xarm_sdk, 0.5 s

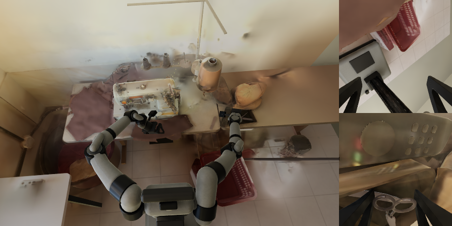R 561 -518 32, 39 -33 -86, 85 -22 47, 49. L 418 47 175, -7 -55 -83, -30 -78 55, 77. Camera -84 -18 1304, 49 -1 -87, -7 -100 -2
right.set_servo_cartesian([560.8, -518.4, 32.3, 151.2, 11.2, 69.5])
right.set_gripper_position(464)
left.set_servo_cartesian([417.9, 46.5, 174.7, 146.5, -6.1, -16.8])
left.set_gripper_position(732)

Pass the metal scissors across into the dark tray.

right.set_servo_cartesian([560.1, -515.3, 29.6, 151.8, 10.9, 70.1])
right.set_gripper_position(608)
left.set_servo_cartesian([418.0, 46.5, 174.8, 146.5, -6.1, -16.8])
left.set_gripper_position(747)
